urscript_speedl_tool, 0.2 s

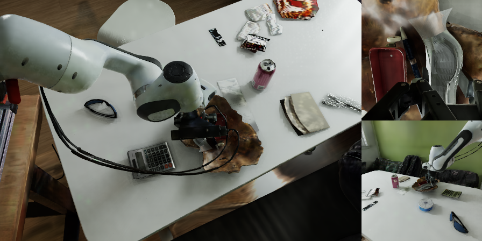R 65 846 388, 21 98 0, -98 21 0, 44. Camera 897, 0 89 45, 100 0 0

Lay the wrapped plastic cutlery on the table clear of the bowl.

speedl(in_tool([-0.047, -0.024, -0.147, 0.00, 0.00, 0.00]), a=5)
rq_move(246)
